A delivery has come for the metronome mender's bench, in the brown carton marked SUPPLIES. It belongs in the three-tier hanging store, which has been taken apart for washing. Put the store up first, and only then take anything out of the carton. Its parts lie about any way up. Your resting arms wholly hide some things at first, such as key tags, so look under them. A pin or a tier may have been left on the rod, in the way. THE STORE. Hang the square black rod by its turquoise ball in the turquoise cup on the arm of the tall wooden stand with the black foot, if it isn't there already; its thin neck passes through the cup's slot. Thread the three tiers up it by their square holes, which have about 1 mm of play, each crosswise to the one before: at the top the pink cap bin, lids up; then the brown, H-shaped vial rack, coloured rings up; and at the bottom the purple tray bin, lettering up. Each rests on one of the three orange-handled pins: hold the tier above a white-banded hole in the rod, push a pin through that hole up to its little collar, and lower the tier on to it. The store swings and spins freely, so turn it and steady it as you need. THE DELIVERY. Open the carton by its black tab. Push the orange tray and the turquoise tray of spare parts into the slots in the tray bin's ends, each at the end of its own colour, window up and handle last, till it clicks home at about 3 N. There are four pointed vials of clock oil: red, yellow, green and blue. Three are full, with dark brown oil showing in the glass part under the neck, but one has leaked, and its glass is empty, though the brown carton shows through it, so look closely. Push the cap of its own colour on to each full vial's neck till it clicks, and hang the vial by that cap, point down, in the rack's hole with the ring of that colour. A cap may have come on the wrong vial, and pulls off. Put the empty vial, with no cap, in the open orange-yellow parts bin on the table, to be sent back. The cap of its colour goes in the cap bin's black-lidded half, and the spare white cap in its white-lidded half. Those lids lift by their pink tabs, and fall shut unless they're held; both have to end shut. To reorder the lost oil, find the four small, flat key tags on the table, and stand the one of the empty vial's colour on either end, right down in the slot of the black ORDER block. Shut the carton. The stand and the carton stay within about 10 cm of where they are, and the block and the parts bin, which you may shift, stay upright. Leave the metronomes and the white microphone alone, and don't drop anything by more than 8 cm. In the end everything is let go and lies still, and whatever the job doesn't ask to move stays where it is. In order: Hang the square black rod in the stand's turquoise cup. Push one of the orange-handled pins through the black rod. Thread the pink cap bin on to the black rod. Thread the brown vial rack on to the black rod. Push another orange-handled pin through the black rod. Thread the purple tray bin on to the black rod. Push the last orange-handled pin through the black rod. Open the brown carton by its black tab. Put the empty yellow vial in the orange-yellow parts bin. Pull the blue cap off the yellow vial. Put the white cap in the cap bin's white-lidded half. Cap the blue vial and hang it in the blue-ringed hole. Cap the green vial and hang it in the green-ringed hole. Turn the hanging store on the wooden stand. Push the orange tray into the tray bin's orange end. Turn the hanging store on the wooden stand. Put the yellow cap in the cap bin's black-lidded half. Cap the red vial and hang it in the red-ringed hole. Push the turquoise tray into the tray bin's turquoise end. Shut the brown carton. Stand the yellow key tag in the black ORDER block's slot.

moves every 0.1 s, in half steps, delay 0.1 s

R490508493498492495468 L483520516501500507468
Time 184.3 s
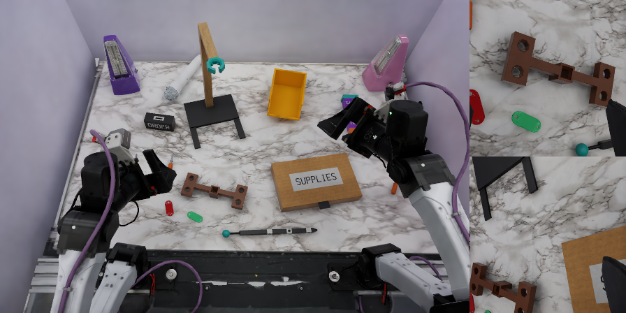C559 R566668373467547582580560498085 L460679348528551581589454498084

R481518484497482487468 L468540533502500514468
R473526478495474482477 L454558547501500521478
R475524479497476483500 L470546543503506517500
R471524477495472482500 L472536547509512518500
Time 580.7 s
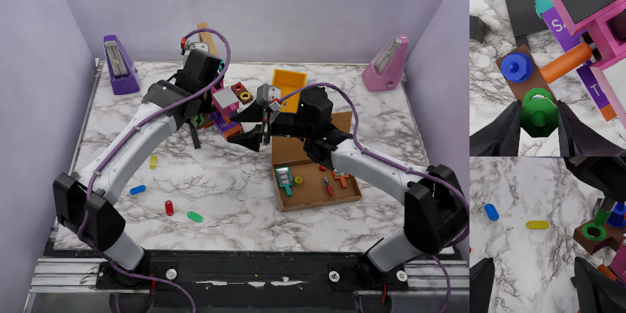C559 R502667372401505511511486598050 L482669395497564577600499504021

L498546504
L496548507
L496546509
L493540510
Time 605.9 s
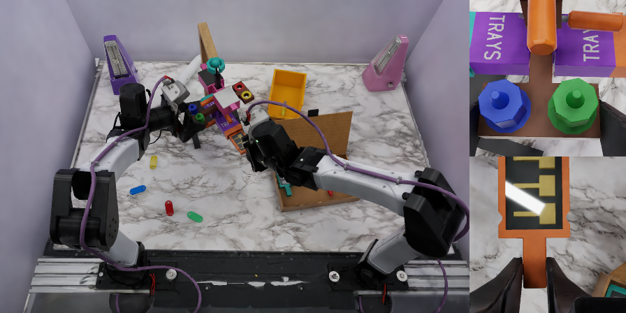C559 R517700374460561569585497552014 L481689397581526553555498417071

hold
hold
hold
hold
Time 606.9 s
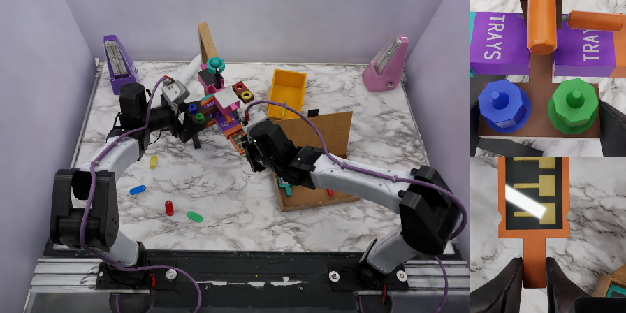C559 R516701374461561569585496552014 L481689397581526553555498417071

R495492515
R493494514
R496494513
R496494509
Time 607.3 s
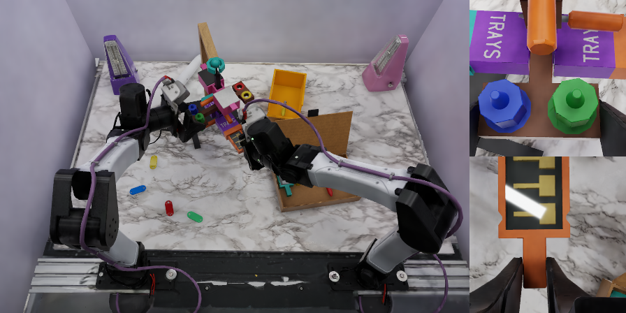C559 R515701376461561569586497552014 L481689397581526553555498417071

R499492506
R499492506
R499492506
R499492506
R499494506
R500496504
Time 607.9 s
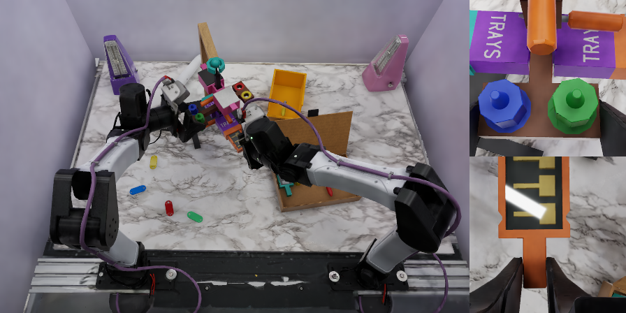C559 R514700376461561569586497552014 L481689397581526553555498417071

R499496502
hold
hold
hold
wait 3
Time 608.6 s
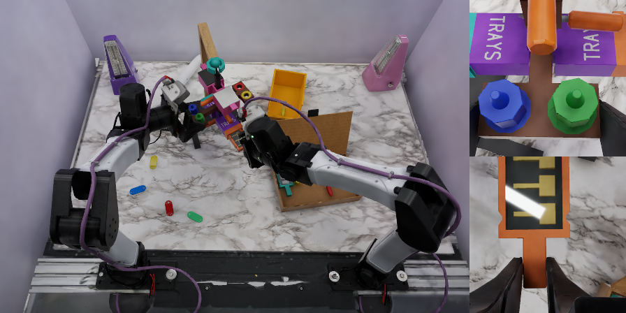C559 R515700376461561569585497552014 L481689397581526553555498417071

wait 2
R495498506
R493498510
R490498515
R488500519
R487498522
R487496522
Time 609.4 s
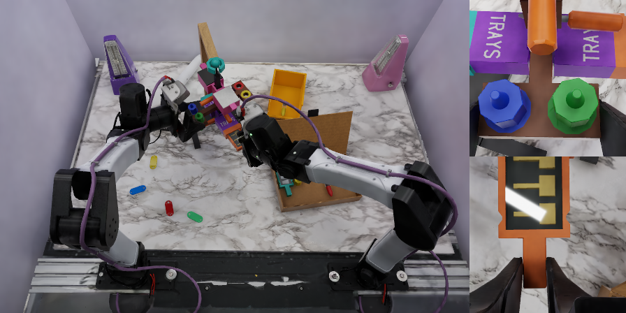C559 R514701377461562568585497553014 L480689398580526554556499417071

R488494525
R488494525 L504500497
R488498525
R488498525
